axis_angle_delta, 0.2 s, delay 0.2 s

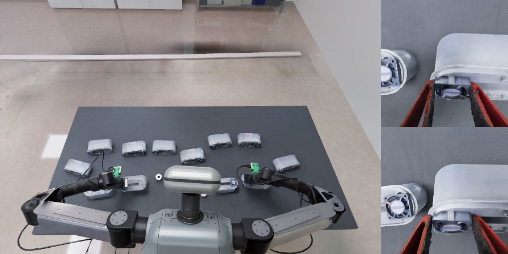R 334 -332 118, 27 9 -96, 1 -100 -9, 38. L 272 385 107, 28 0 -96, 14 -99 4, 39. Camera -129 7 1303, 57 1 -82, 5 -100 2

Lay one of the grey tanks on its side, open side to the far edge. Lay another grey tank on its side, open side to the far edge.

right position: -2.1 -0.5 -1.4; rotation: -0.06 -1.00 0.04 17.6; gripper: 0.0
left position: -1.7 -0.2 -1.1; rotation: 0.11 -0.99 -0.09 16.6; gripper: 0.0
